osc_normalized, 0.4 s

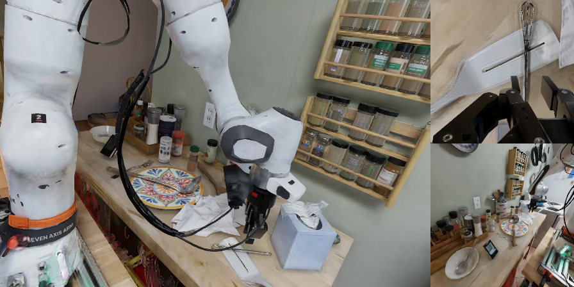R 394 -268 70, 0 1 -100, 67 74 1, 31. Camera -88 -514 523, 69 62 -38, 71 -68 18

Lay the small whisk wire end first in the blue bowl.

[0.000, -0.001, -0.002, 0.000, 0.000, 0.000, 0.28]
